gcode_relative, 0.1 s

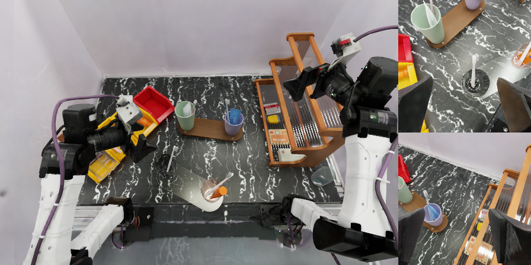R 324 -280 407, 89 42 -18, 43 -90 0, 90. L 191 184 299, 51 -72 -46, -81 -58 0, 84. Camera -123 11 849, 51 2 -86, 0 -100 -2

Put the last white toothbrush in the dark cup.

T1 G91 G1 X0.0 Y0.0 Z0.0 A0.0 B0.0 C0.0 S90.2
T2 G91 G1 X0.2 Y-0.5 Z0.3 A-0.2 B0.2 C-0.4 S90.2
